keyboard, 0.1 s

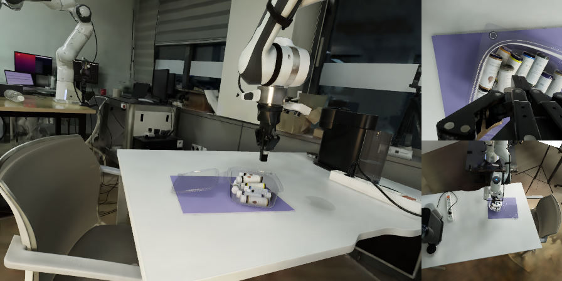R 192 179 729, 6 100 3, 21 2 -98, 3. Camera 302, 3 20 98, 99 -13 0

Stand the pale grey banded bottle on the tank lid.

> a9 f4 e1 l3 z28
